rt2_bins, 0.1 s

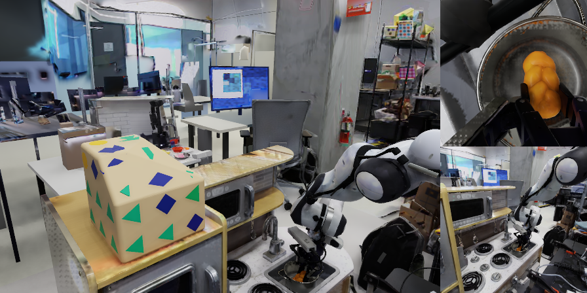R 628 -182 -31, 11 29 -95, 94 -35 0, 37. Camera 63 674 777, 75 -60 -28, -62 -78 0

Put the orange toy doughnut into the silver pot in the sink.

0 128 128 128 128 128 128 109
